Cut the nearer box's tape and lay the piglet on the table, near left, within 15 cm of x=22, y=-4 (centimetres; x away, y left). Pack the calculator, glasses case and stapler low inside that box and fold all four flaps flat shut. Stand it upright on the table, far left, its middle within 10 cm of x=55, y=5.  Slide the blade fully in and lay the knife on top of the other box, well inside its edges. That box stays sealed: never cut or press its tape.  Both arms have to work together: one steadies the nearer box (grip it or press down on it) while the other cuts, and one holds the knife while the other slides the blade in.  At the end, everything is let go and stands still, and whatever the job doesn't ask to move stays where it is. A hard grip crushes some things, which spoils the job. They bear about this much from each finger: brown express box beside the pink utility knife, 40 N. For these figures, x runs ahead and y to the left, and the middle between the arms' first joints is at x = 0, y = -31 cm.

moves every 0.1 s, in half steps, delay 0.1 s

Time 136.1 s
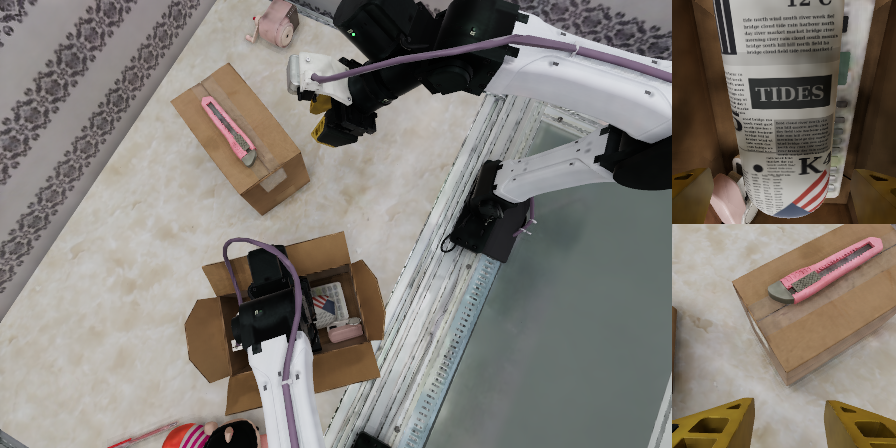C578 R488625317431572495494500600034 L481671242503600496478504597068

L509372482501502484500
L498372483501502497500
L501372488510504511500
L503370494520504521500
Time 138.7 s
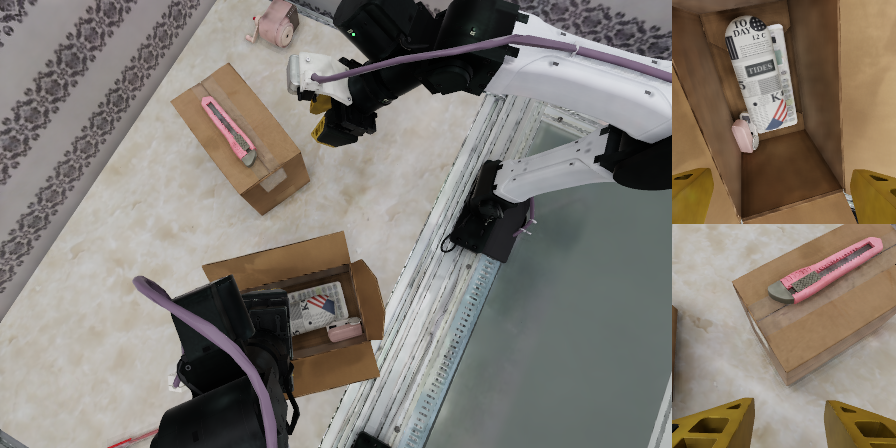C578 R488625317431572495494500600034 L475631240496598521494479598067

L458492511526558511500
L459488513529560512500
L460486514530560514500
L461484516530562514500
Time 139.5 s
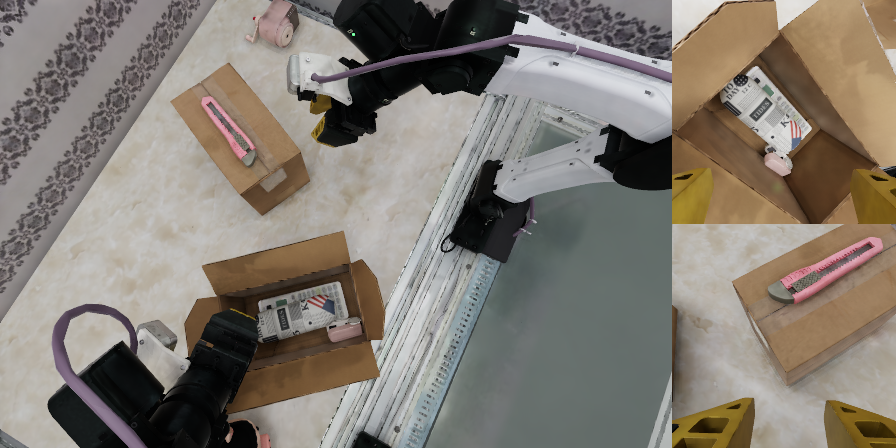C578 R488625316431572495494500600034 L461627235501592540547464581067

R534504441498496501500 L466486518534558514500
R546510433 L468488521532552513500
R549518429495500496500 L469490523530546509500
R535518454496504493500 L476494526523534506500
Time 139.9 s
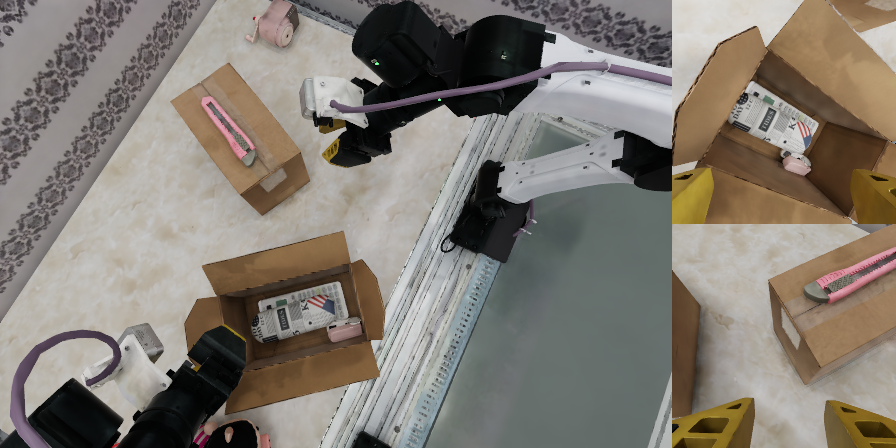C578 R493623306429570492488499599034 L457624234506587548567460563067

R533522460496506493493 L474500523522532504500
R536524456496506493493 L473504521522532502500
R546526437497502495500 L468504517522534504500
R536518456497504495500 L474506518519528501500
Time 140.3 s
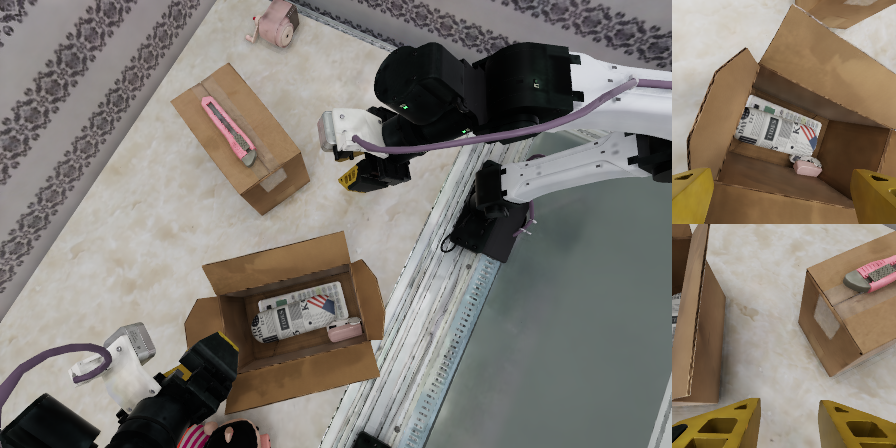C578 R499624295429570489484500599028 L454623234509584553577460550067

R534518462497508495490 L479508516518530500500
R535522459497508495490 L478508514521532500500
R543524441497506495494 L473512512522534499500
R534520462498508496500 L480512513519526497500
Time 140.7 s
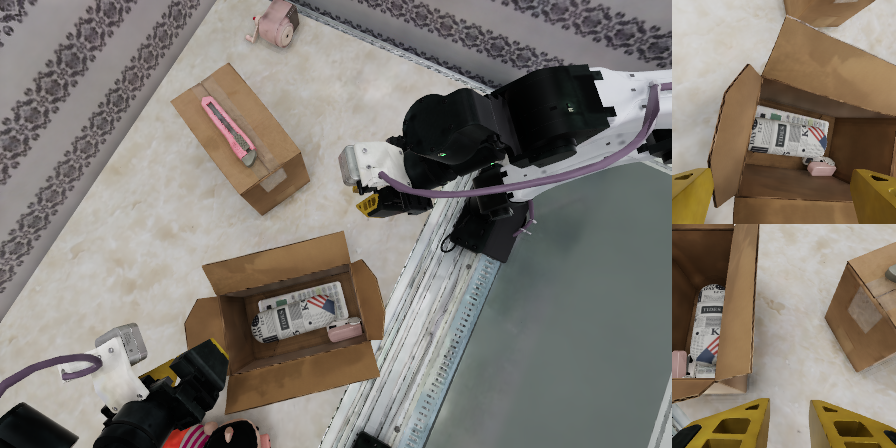C578 R504624286429569486481500598018 L451624234512582556584461539067

R531518468500512496491 L481512515520528499500
R529524464500512496491 L482512514521530498500
R537526446501508497500 L478516509524534499500
R528524467501512497500 L481516510520526496500
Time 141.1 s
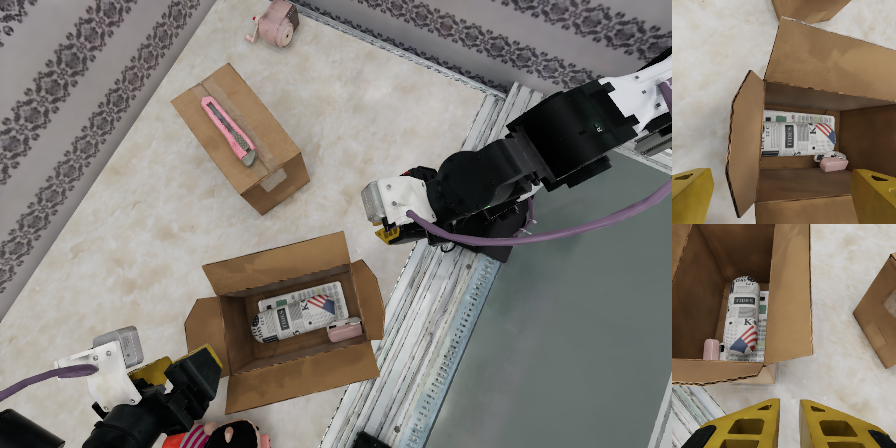C578 R512625274430569481475502597008 L448625233517579558590463524067

R524522472502516499492 L485518510520528496500
R521524466502516499492 L486516512523532497500
R528528447502510499500 L483520511524534499500
R516528467504512498500 L485520510520526496500
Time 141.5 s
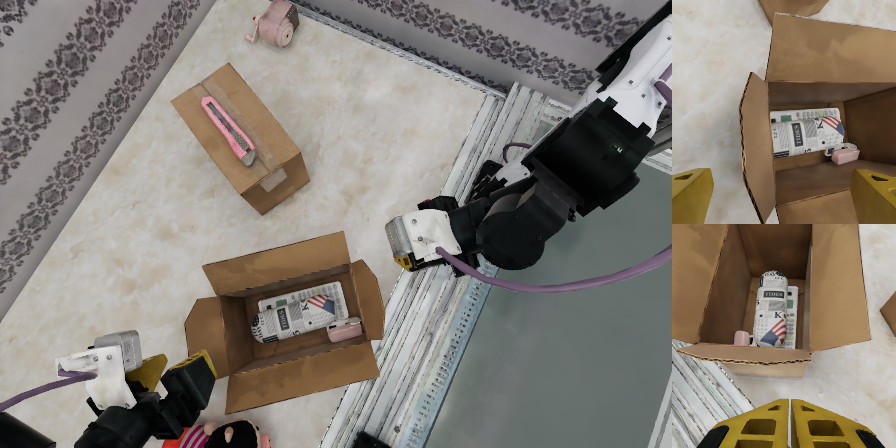C578 R518625265430568478473503596000 L446627233522577559593464512067

R508538469504516500500 L487526509520526496500
R506542460504514500500 L485534510522528495500
R504538469505512502500 L485530510519522492500
R485542485502512504500 L496544514509510482500
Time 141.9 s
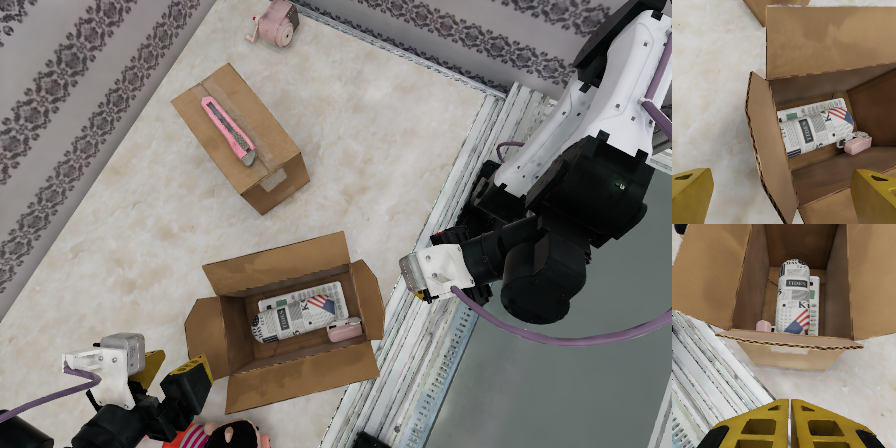C578 R523630255432570478471502596000 L444631232529575559595468495067

R468548499500514504500 L508552516499498476500
R463550499498512505500 L517554516498496474500
R464540496498510505500 L517556516498496474500
R472524494497506506500 L508538519501498481500
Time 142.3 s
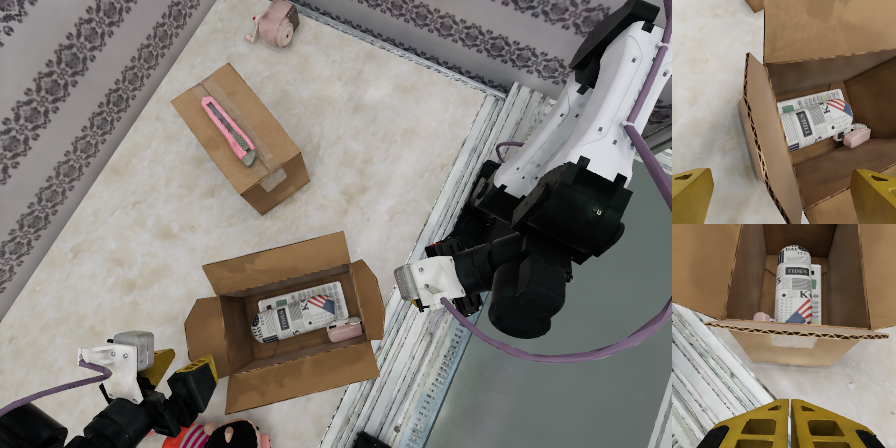C578 R522637254432571481474501597000 L445637232534575556592462494067

R478512493498504505500 L500526518504496486500
R475508495 L502520521505496488500
R468508494 L509520522505494488500
R455508492 L528516524505494488500
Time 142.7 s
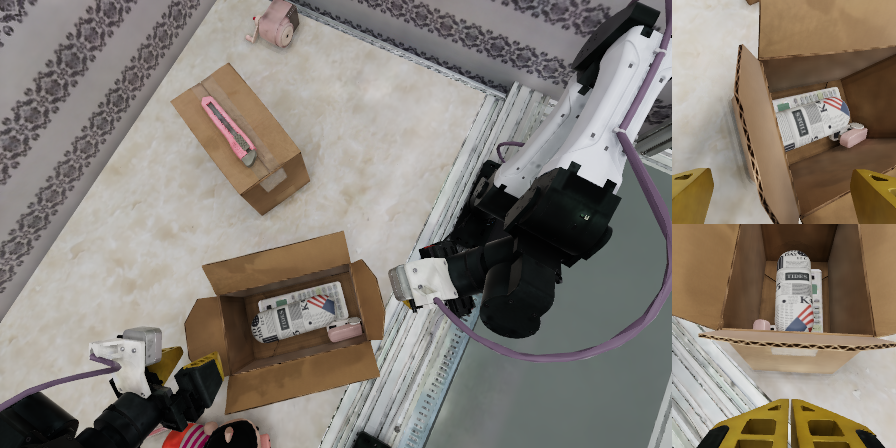C578 R519638253430569481475502597000 L447639232536575555591460495067

R447508485 L543512525506494490500
R441500479 L544488524508496494500
R439488474 L537470523511496494500
R436482468495494503500 L532472526512494496493
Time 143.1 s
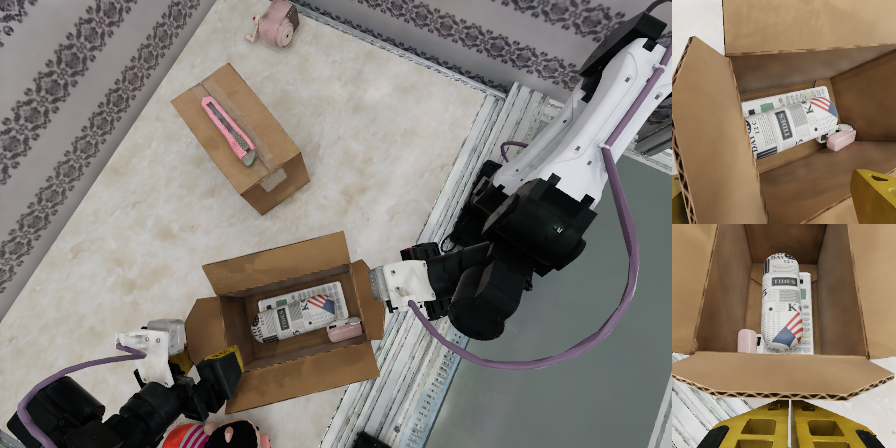C578 R513641254431571485478499598000 L454640234538575554590457495067

R435484467493494504500 L533484528512494496493
R438498467493494504500 L541496530512494496500
R439508471493494504500 L544506531512496496500
R445518473494496506500 L539518531512496496500
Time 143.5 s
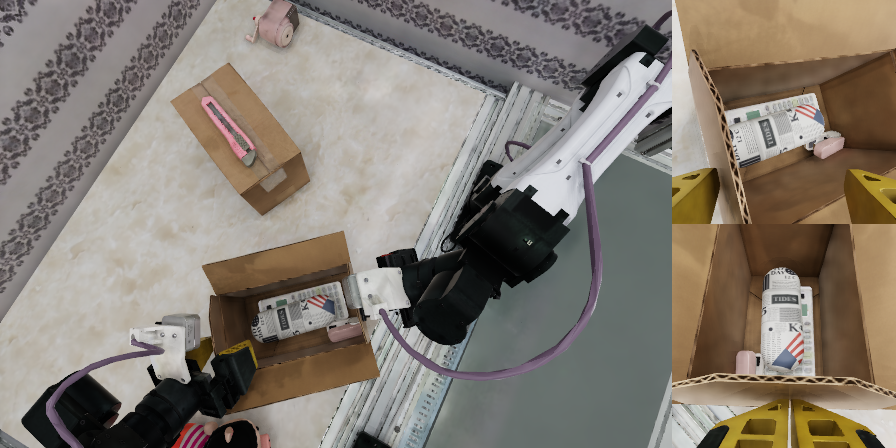C578 R505641252431571485478499598000 L460638236537575555591459495061

R448524473494496506500 L534526530512496496500
R456536476494496506500 L526536527512496496500
R461548482495496503500 L520540525512496496500
R471552488 L517544520510498497500
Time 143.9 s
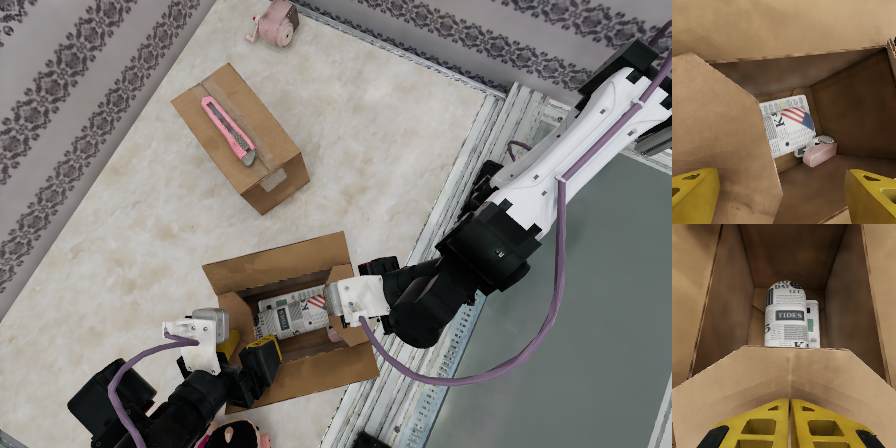C578 R499644249430569483477501597000 L467643238537575555591458495061

R477548490 L517544518509498495500
R481532490 L510530515507498496500
R485524492 L511528512505500493500
R489524497 L509526509502500490500
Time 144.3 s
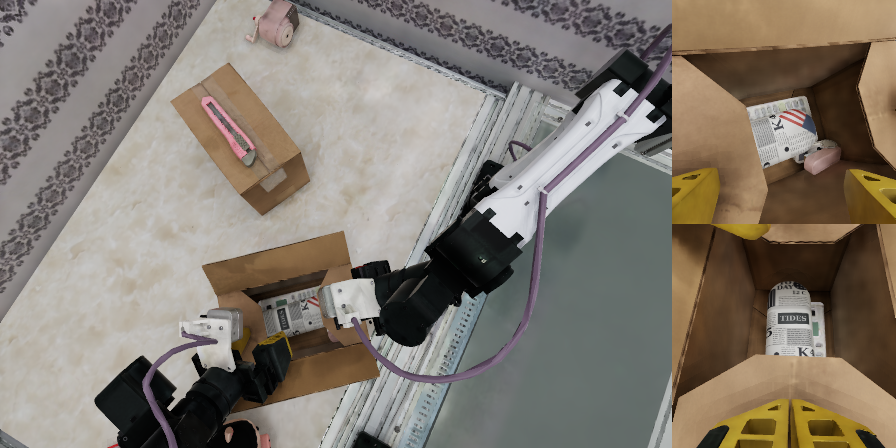C578 R496648248429568482477502597000 L469647238536574557591460495061

R491524500 L510526506501500488500
R494520501 L514524501497500486500
R496516502 L518520495495502482500
R511488503 L499490498497500486500
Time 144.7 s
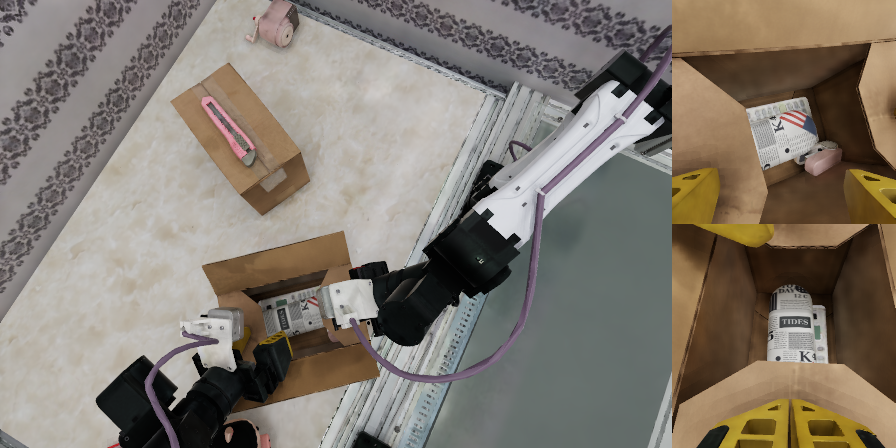C578 R496648247429568481476502597000 L469647239535574558592460494061

R524460508 L481462503501500488500
R523460508 L480464506502500490500
R517464507 L487484505502500490500
R510478502 L499510498500500487500
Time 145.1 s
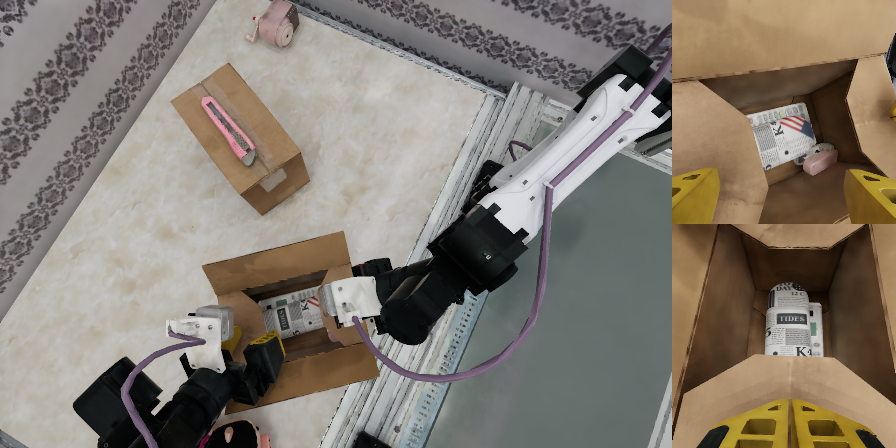C578 R497646248430569482476502597000 L467641239535574558592461494061

R507488501 L500514500500500487500
R505486497 L497514504501500488500
R503484496 L496514505501500488500
R503484496 L497510506501500488500
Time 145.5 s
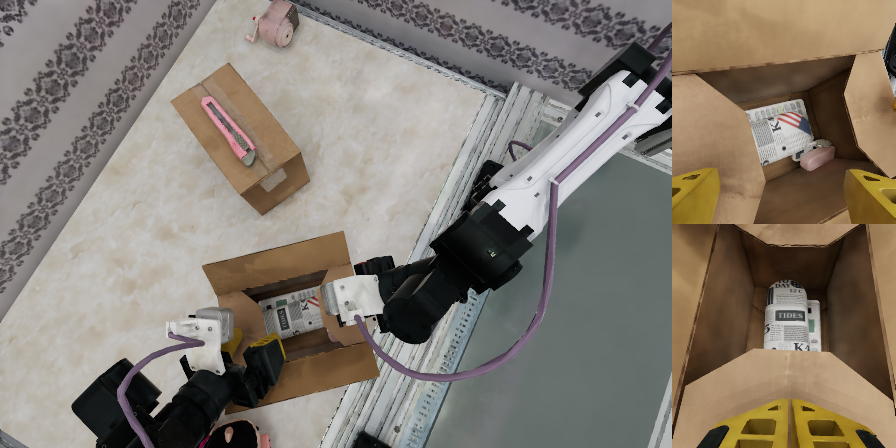C578 R498645249431570482476501597000 L467641238536574557591460494061

R500488500 L501502506504500491500
R500494500 L503496505504500495500
R500496500 L504492503
L501496502
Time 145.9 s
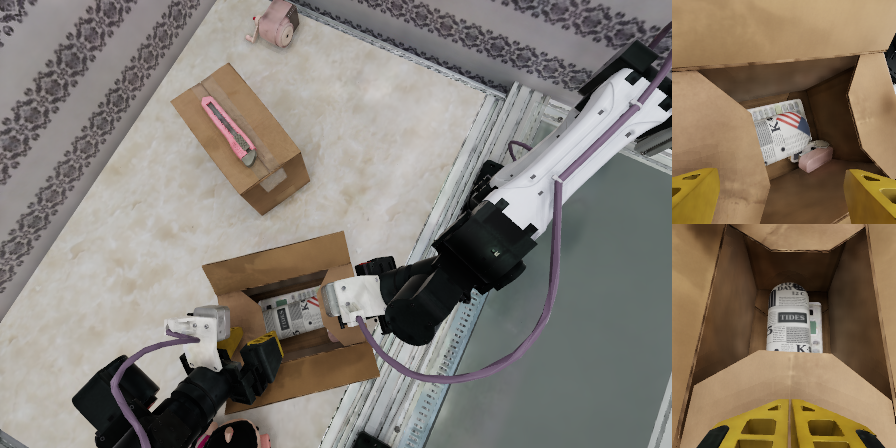C578 R498644249430569482476501597000 L467642239539573557590456495061

hold
hold
hold
L500486487508504516500
L499474473514508531500
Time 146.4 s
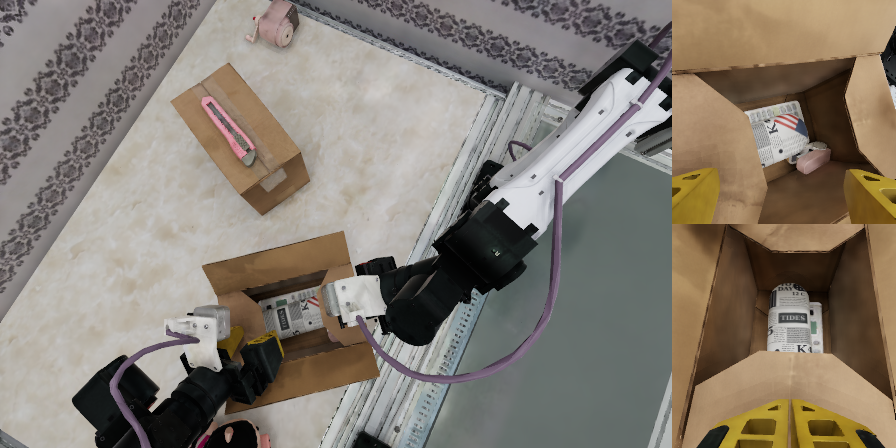C578 R498644249430569481476502597000 L467642239539572557589456494061

L500464462521512543500
L501456459524516553500
L496460459524516558500
L495468460520516559500
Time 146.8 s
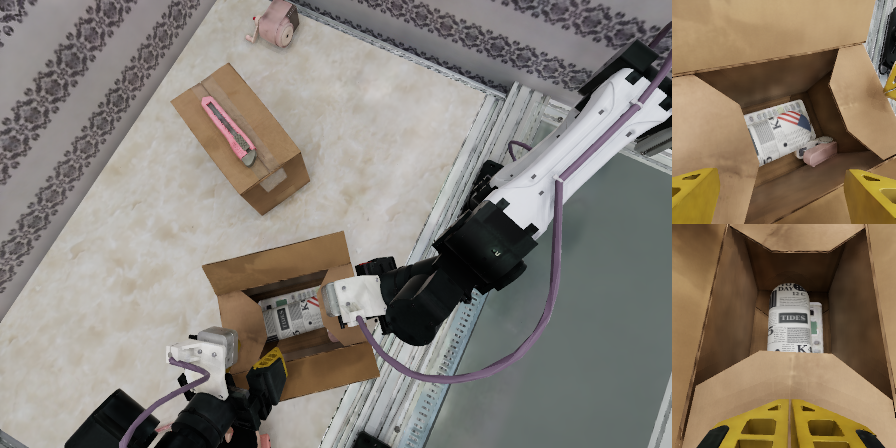C578 R498644249430569481476502597000 L469636234531571563595471485061

L492472459520516559500
L488472461520516559500
L488472461520514559504
L490474464520514559500
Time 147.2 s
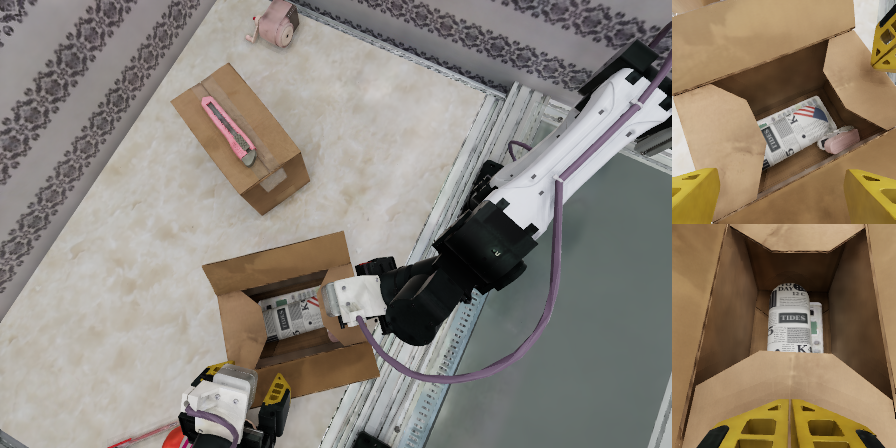C578 R498644249430569481476502597000 L469630227519569570597497476061

L493476465523516560506
L493474465523516560500
L493476470525516559500
L497476472526518558500
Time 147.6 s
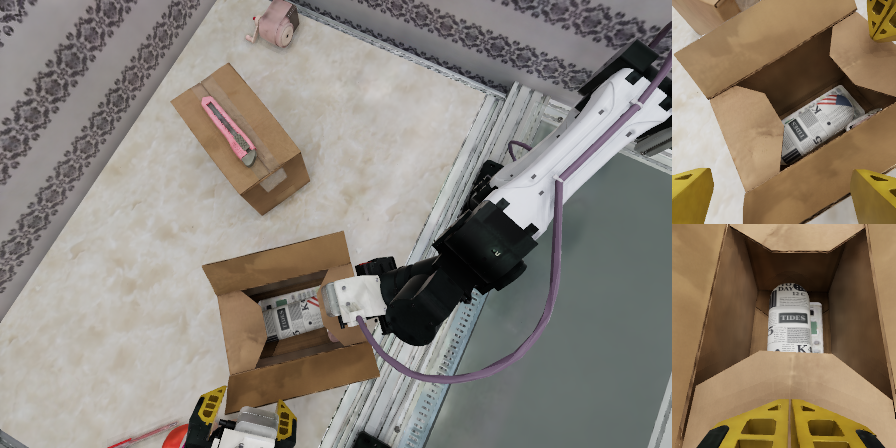C578 R498644249430569481476502597000 L469626220506565576593524472067

L499480476526520558505
L499482478527522560505
L499486480526520558506
L498490483525518559500
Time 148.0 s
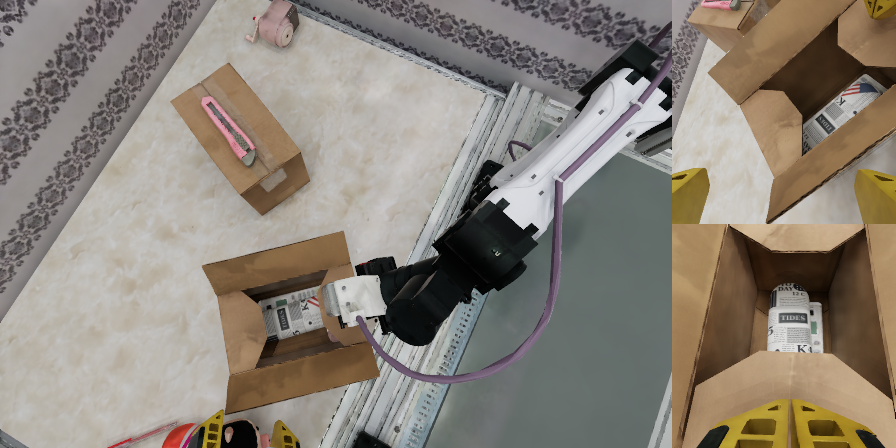C578 R498644249430569481476502597000 L469624214496555583582550471072

L495494487525518559500
L493498490525518559500
L489502497525518559505
L488506502525520559505
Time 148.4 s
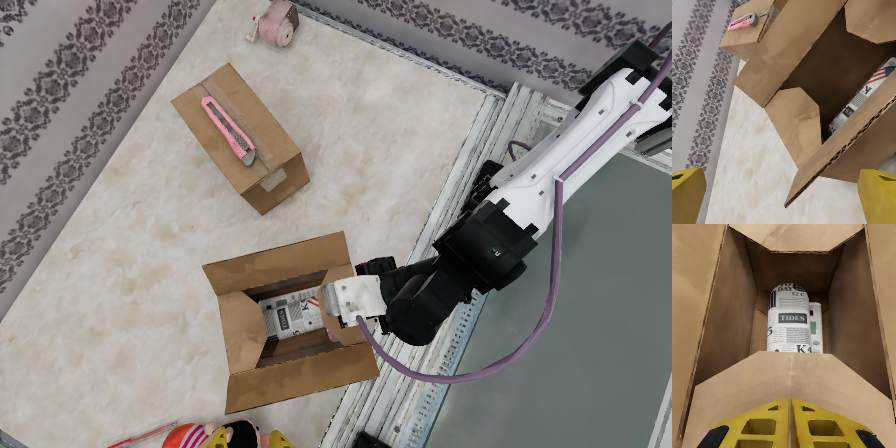C578 R498644249430569482476502597000 L468624211488544589566570474076

L482510509524522562500
L477512512524522562500
R504502495501494497500 L480522513511518542500
R511506490502490495500 L482530509499510523500
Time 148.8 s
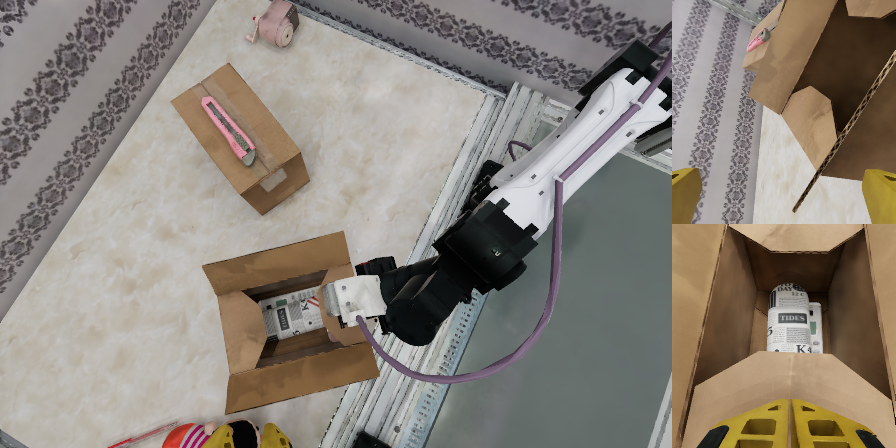C578 R498644249430569482476502597000 L467629212488531594547586478079

R511488503494476489500 L489524508481506503500
R513472516487462484500 L493532508469504485500
R509454534480456483518 L494530506464502478500
R508448541478454484518 L497528499461498478500
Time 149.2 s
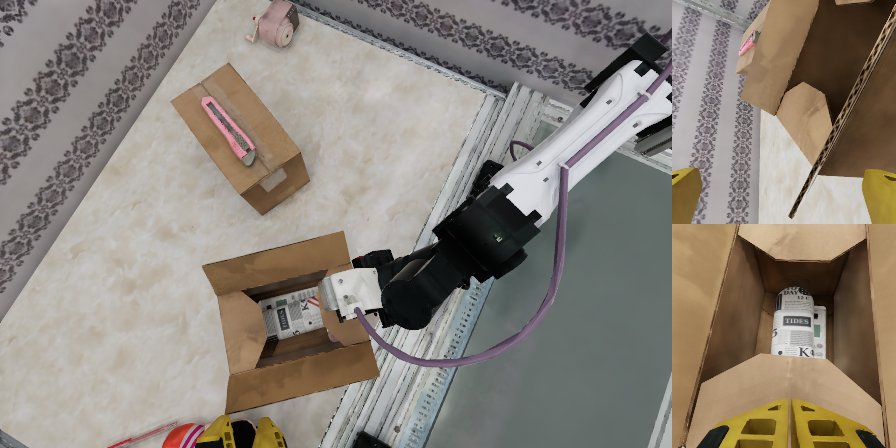C578 R497639251432569474471507595002 L465631213493536593544585471079

R516458530478452484513 L502530495461496478500
R518468526477448483530 L504530495460496476500
R518470529475448482530 L503528496461496473500
R519472524474450484515 L503526496465496476500
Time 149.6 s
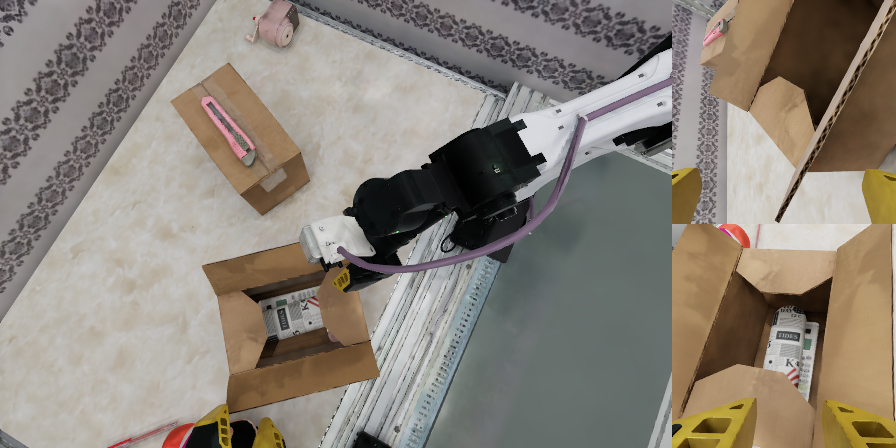C578 R494628262437566460460517590039 L465634214498550586552574458079

R514492522469446485529 L503526496460494471500
R512516523464442483529 L504528495456494469500
R503544528464448483520 L505526497455494467500
R500554521463454486506 L504528495453494466500
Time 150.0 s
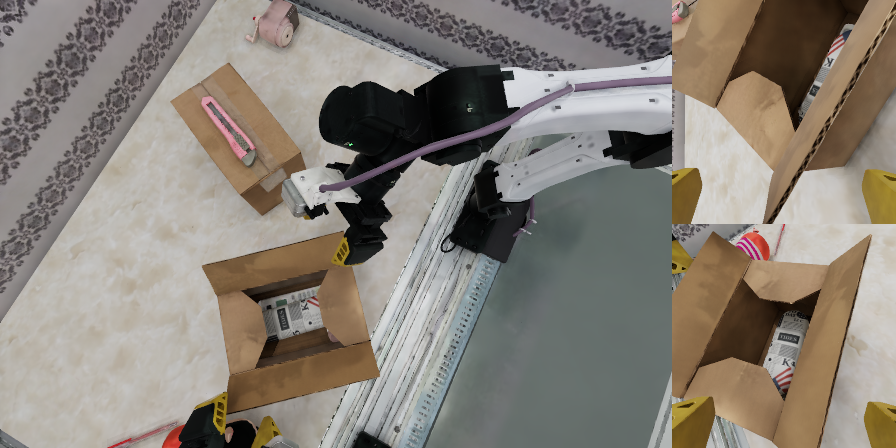C578 R491623272444563446450526583075 L464637215506562578559561447079

R507558492472466490500 L504522495463494472500
R511562474478480493500 L503516496473496483500
R522560464483486493500 L502510495484494491500
R525558462485486492500 L499506498488494495500
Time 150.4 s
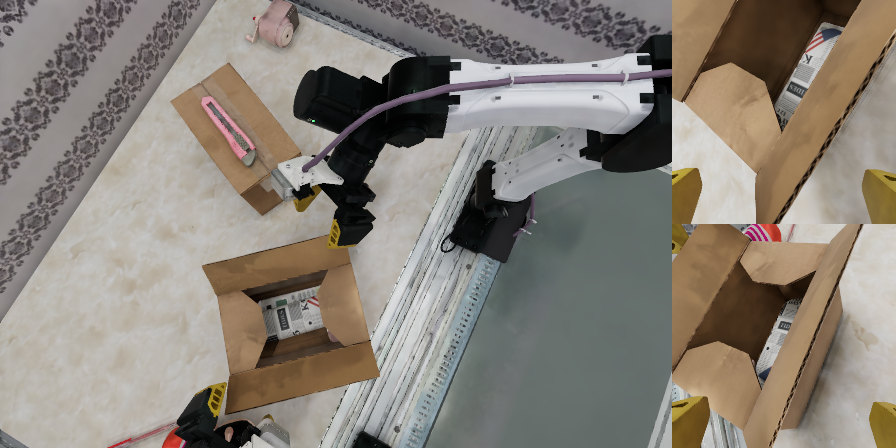C578 R489634277454561435443536574080 L464639216514572568566544439079

R520530469486490494500 L493504513491494496500
R517514477486492494500 L487504527492494497500
R516506474486494496500 L485504540492494497500
R515508469486496494500 L481502546491494500500
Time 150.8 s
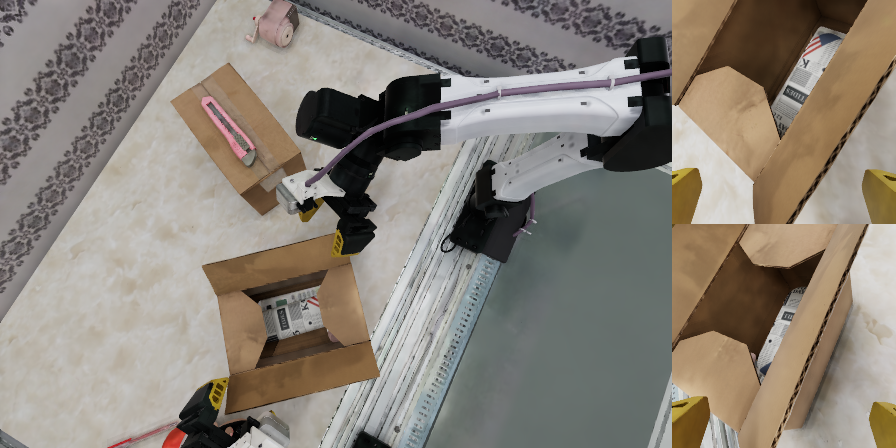C578 R490638274456561434443537573080 L465640218517573566568540438079

R520510453487496493500 L478486543493494504500
R525514444488498490500 L476474540496492505500
R527512445490498489500 L473470544497492506500
R528508454492500489500 L471476552497492508500
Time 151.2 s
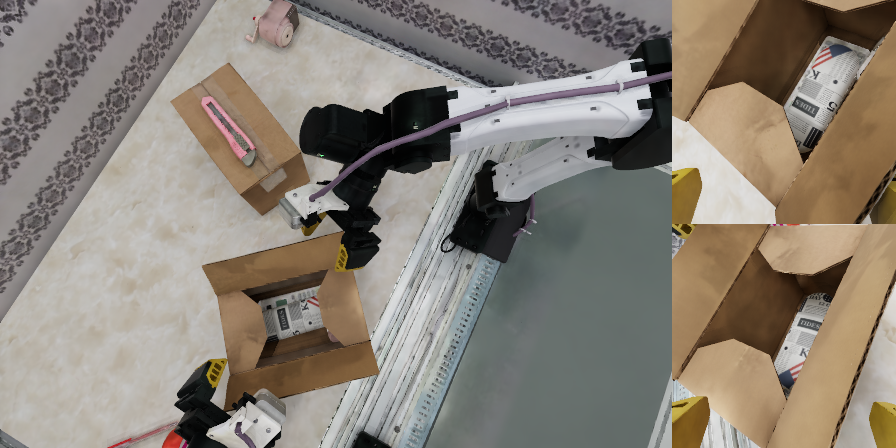C578 R491637268457560432441539571080 L464637224518574565568539438079

R520496465493500490500 L470490559499494507494
R517488468493500490500 L467500562499492507494
R511488460494500492493 L466512561500494509500
R506486452494502497493 L465518562501494511500
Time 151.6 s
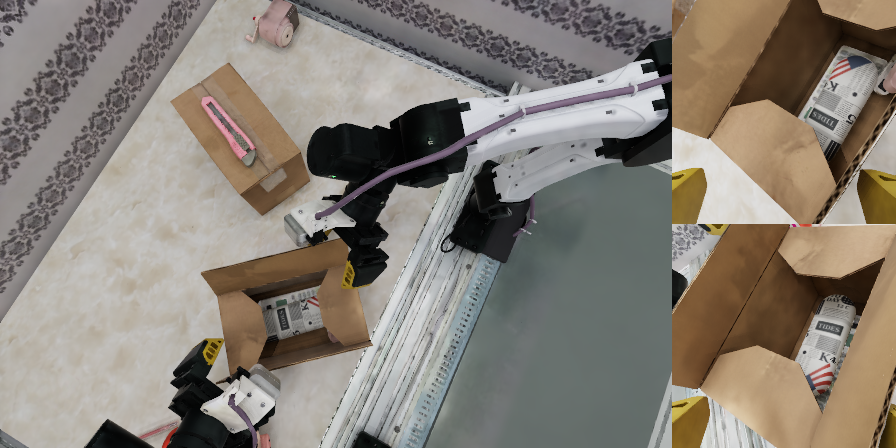C578 R493635262458560432442540571079 L462636232519574565568538437074

R509490443493500499500 L465526554502494512500
R509498443492500502500 L468534551502494512500
R507512449492500502500 L472544542501494511500
R509530452494498501500 L478558532497494506500
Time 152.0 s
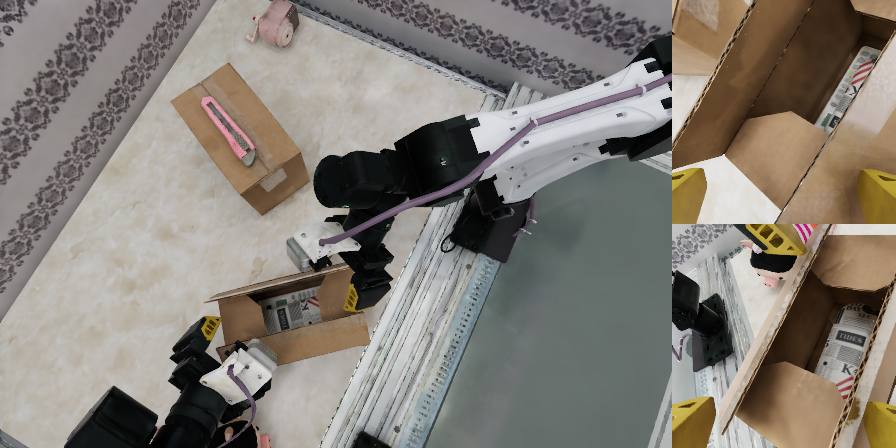C578 R495633254457559431441540571074 L460639239517573566567540437074

R511548460495498498500 L484558522493494504500
R509556466495498498500 L487556514492494502500
R514568470494496494500 L489546510492496502500
R520576474496496488500 L492542506490496503500
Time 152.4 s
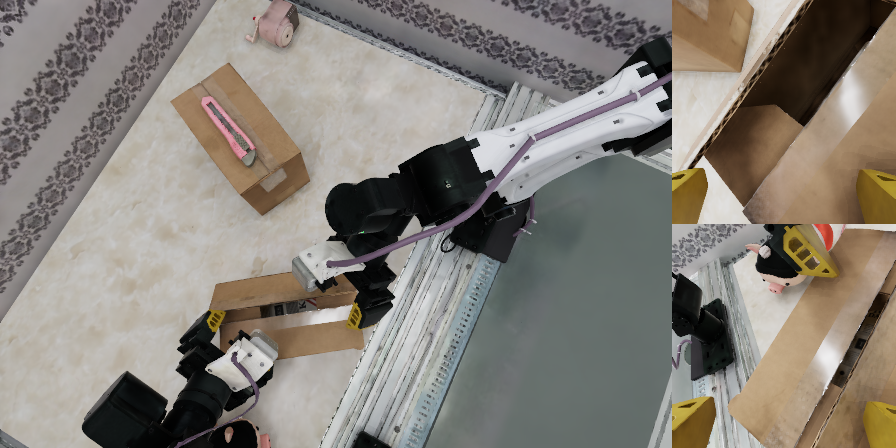C578 R495635248454556431440537571074 L460645240518574565568539438073

R531590477500492479500 L492542506490496503500
R542602480502490470500 L492540506491498505500
R547602482504488464500 L493540508491498505500
R552604484504486460500 L493540508491498505500
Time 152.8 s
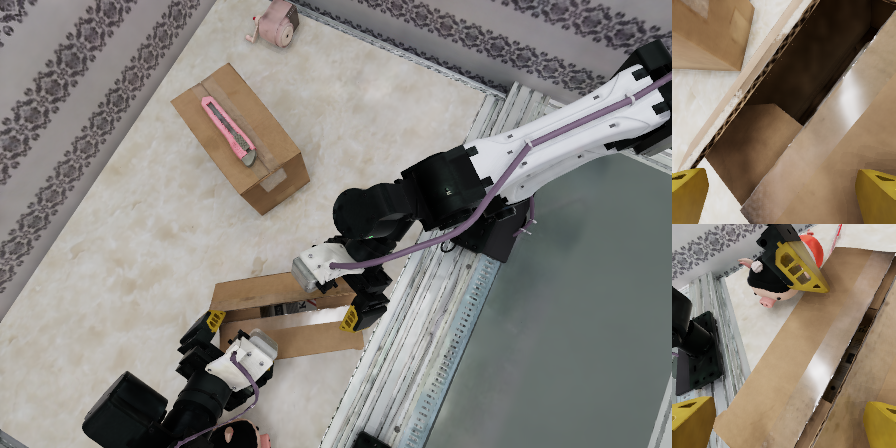C578 R493636248448553433440534573074 L460645240518574565569538438073

R554602483503486458500 L493540508491498505500
R554602483503486458500 L493540508491498505500
R556600482503486458500 L495538507493500504500
R556596482503486458500 L495534507493500504500
R556584482503484458500 L497522508493500504500
R558570481501484459500 L499510507494500501500
R556542482502484461500 L499484507495500503500
R555514480500484462500 L499456507495500503500
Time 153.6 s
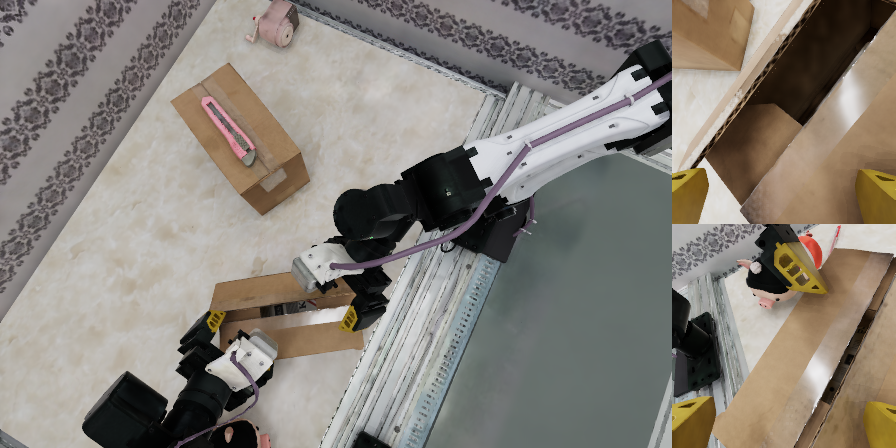C578 R492636248447552433440533573074 L460645240518574565569538438073

R542502480498486470500 L493452513497500508500
R523494483495488482500 L490464512499500507500
R519510485496490484500 L498494505495500503500
R520520487496490484500 L499506503494498501500
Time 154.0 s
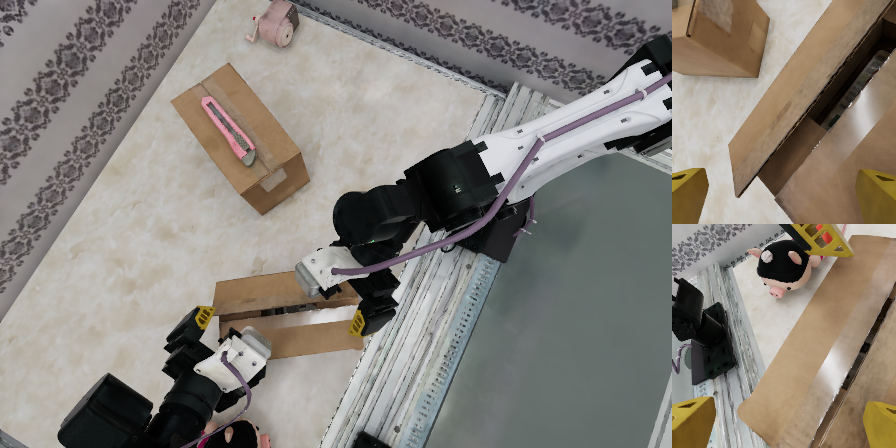C578 R496634247453557433441537572074 L458637242516573566568541439073

R520520487496490484500 L497506504495498503500
R518520486496490484500 L497504504495498503500
R518518486495490487500 L497506504495500503500
R516518487495490487500 L497506504495500503500
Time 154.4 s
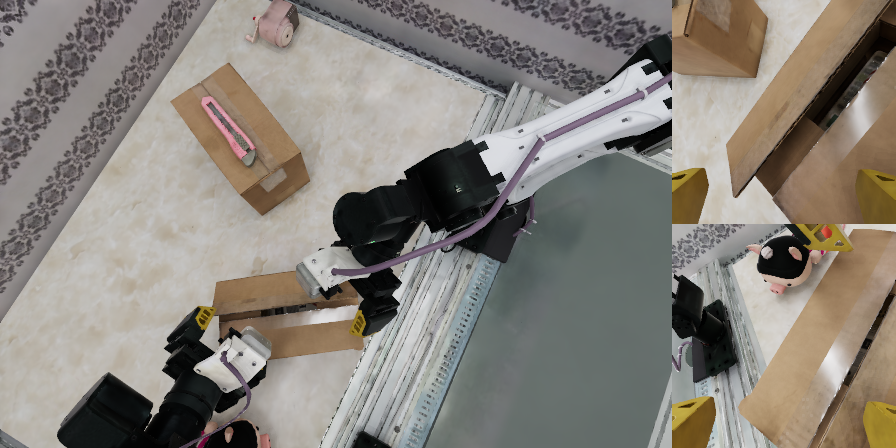C578 R496634247454558433442538572074 L459637242516573566568540438073

R514516488496490488500 L497504504
R511514492497492490500 L496502502
R508506494497496495500
R504500498
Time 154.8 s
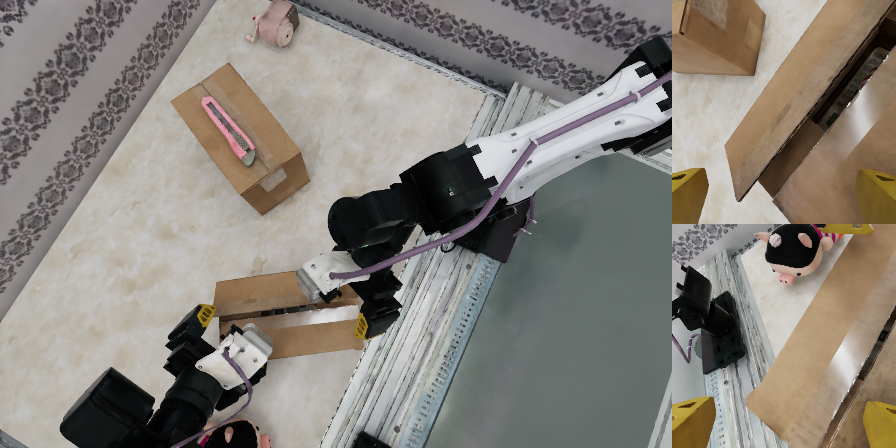C578 R498636245460559430441542569074 L459638242516575565567540438073

hold
hold
hold
hold
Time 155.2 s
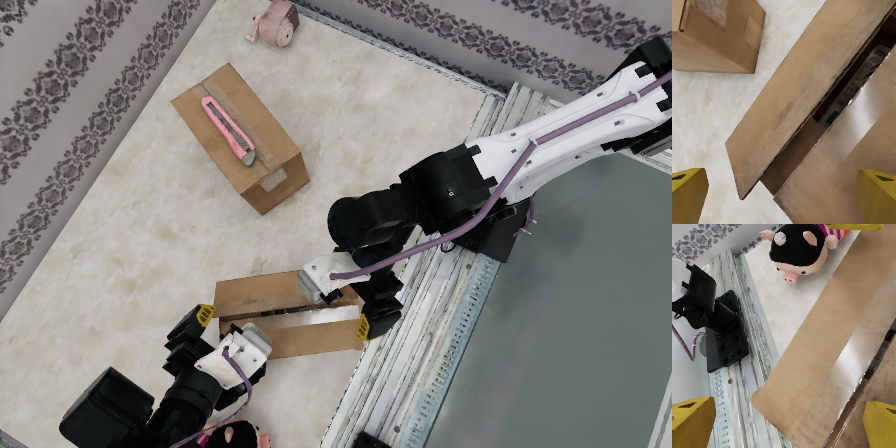C578 R498636245461559429441543568074 L458638242515575564567540438073

R486498512517498502491
R474494523535494502491
R455496535548490506460
R449510549558490508460
R454534558565492507460
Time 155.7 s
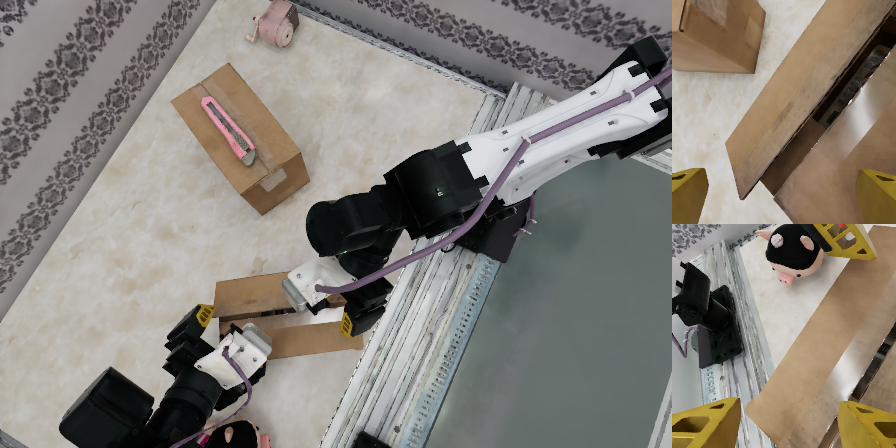C578 R494632244463565434437534569038 L458638242515575564567540438073

R455548565566492506472
R468552551550496505484
R476550535531500506500
R485550528519502506500
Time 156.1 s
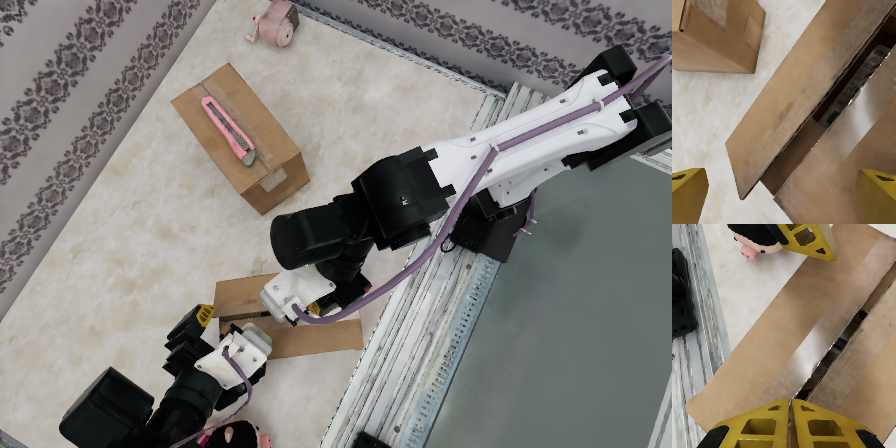C578 R487636248464578448432517572000 L458638242515575564567540438073

R489556522514502504500
R488562520512502505500
R484558517510504506500
R486554516510504506500
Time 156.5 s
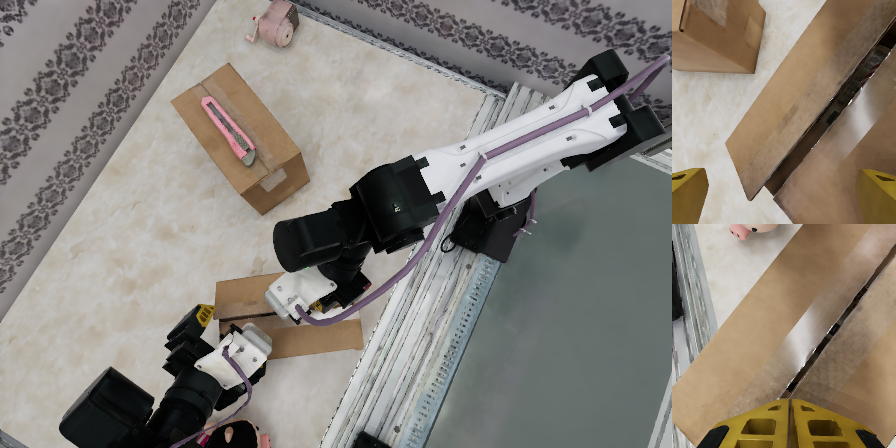C578 R488643249466580450432516572000 L458638242515575564567540438073

R487552518510504506500
R489540517510504506500
R490532519509504504500
R490524519509504504500
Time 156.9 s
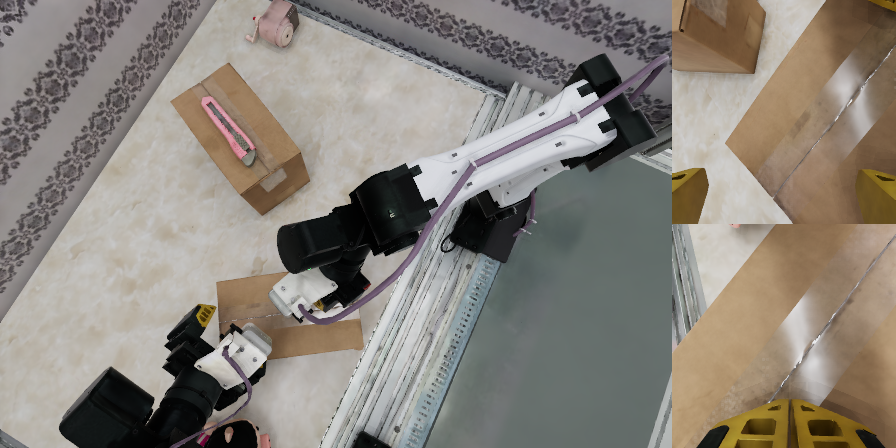C578 R488647250466580451432515572000 L458638242515575564567540438073

R491524518511504503500
R497526520512504501500
R500528521511504499500
R505510522512502496500
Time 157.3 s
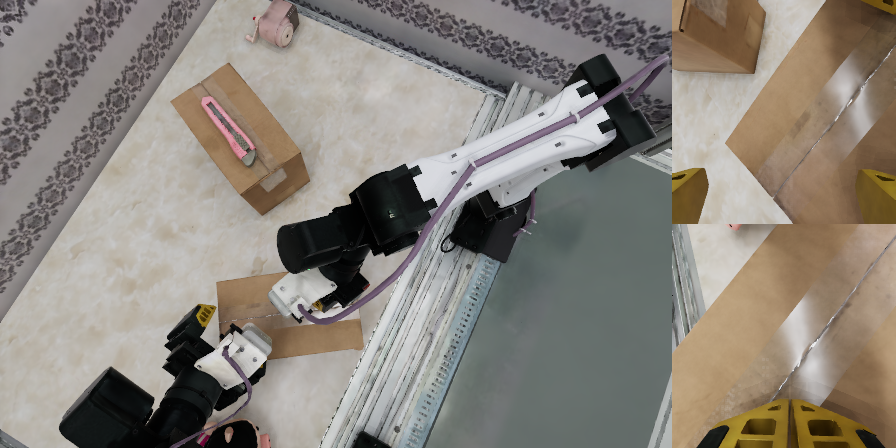C578 R488647250465580451432515572000 L458638242515575564567540438073

R509494522512502493500
R501466520511502499500
R492440515508504503500
R489450513506502506500
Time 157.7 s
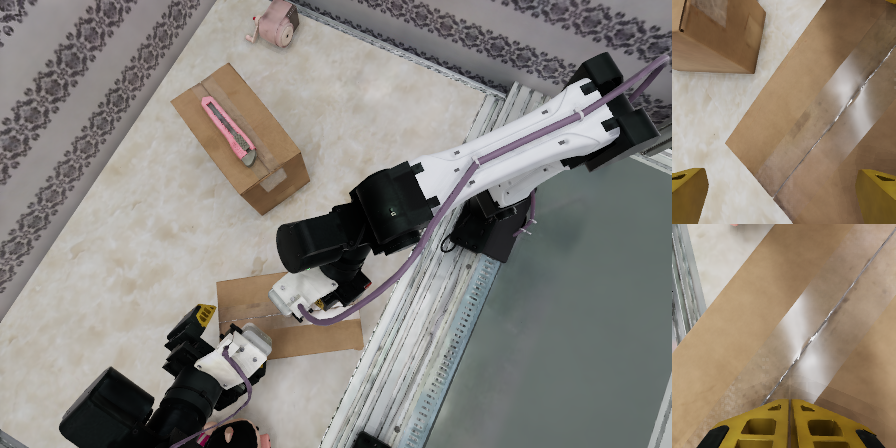C578 R489646250466581452432514572000 L458638242515575564567540438073

R494476514505502502500
R502502517510502497500
R502506517509502495500
R499502514508502498500
